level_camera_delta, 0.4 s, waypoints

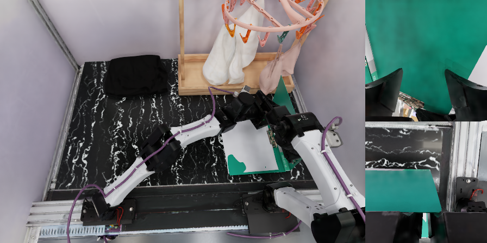R 386 716 255, 69 73 5, 8 -1 -100, 6. L 352 726 421, 90 26 33, 23 -96 14, 74. Camera 899, -1 88 48, 100 1 0

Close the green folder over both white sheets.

R500500500500500500494 L506423496513501479499
